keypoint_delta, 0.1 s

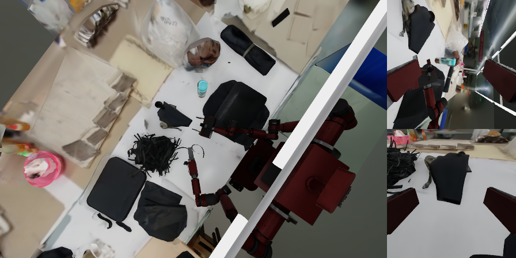R 22 1215 95, -86 43 28, 31 0 95, 91. L -16 972 -98, -16 31 94, -6 -95 31, 91. Camera 1290, 0 100 4, 100 0 0

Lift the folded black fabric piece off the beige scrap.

R478521503497498496500497504 L500500500500496502500504499
